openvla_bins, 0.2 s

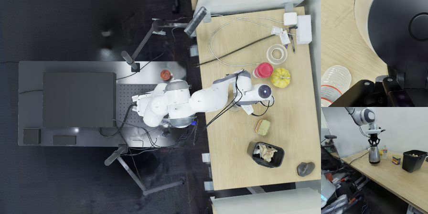R 524 -76 1791, 2 0 100, -63 -78 1, 30. Camera 1997, -2 0 -100

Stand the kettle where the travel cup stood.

112 142 130 128 128 128 0
